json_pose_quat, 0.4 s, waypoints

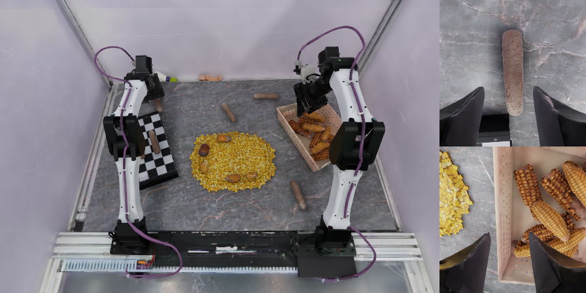R 446 -272 155, 24 31 -92, 43 -89 -19, 43. L 603 330 57, 55 15 -82, 33 -94 5, 51. Camera -153 0 959, 49 4 -87, 1 -100 -4
{"right": {"position": [0.446, -0.272, 0.155], "rotation": [0.129, -0.959, -0.202, -0.150], "gripper": 0.043}, "left": {"position": [0.603, 0.330, 0.057], "rotation": [0.026, -0.940, -0.166, -0.296], "gripper": 0.051}}

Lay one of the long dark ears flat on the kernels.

{"right": {"position": [0.466, -0.281, 0.108], "rotation": [0.102, -0.925, -0.322, -0.177], "gripper": 0.044}, "left": {"position": [0.616, 0.331, 0.061], "rotation": [0.012, -0.933, -0.174, -0.316]}}
